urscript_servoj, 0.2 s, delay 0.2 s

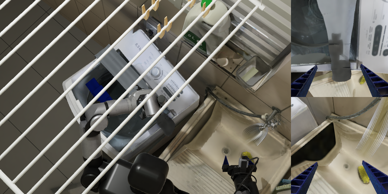R joints 39 -66 -57 -123 -107 57 -113, 339 -409 306, 73 33 -60, 38 -92 -3, 103. L joints 42 166 67 -92 128 67 -24, 406 76 313, 14 -1 -99, 85 -51 13, 100. Camera 14 -37 2201, 23 9 -97, 39 -92 0
servoj([0.6753, -1.1559, -0.9896, -2.1435, -1.8627, 0.9984, -1.9765]) # right
rq_move(0) # right
servoj([0.7384, 2.9036, 1.1653, -1.6144, 2.2425, 1.1740, -0.4264]) # left
rq_move(8) # left

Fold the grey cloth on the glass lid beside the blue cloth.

servoj([0.7734, 2.9172, 1.1446, -1.6424, 2.2120, 1.1148, -0.4440]) # left
rq_move(12) # left
